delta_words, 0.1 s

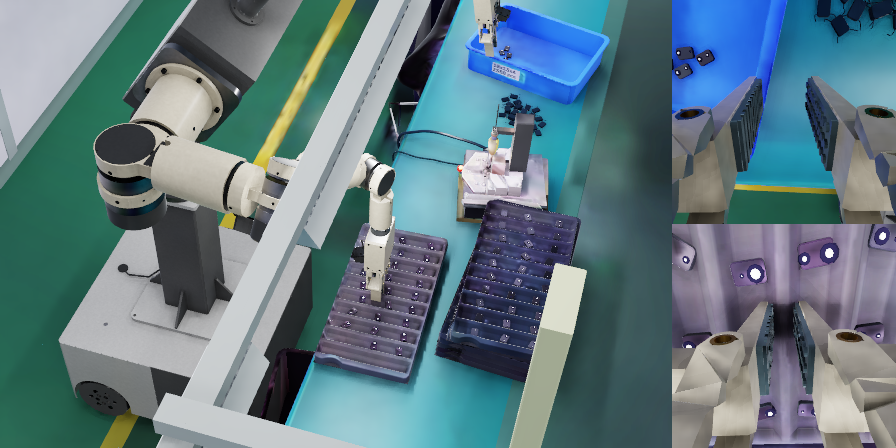R 83 1712 1441, 0 100 0, 27 0 96, 12. L 375 1647 2159, 18 98 2, -30 8 -95, 25. Base. Head 0 60. Camera 1761, 0 72 69, 100 0 0

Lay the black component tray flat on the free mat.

R left 4 near 11 ccw 2 close 12 L left 3 up 2 near 11 tipright 1 close 1 B500500500
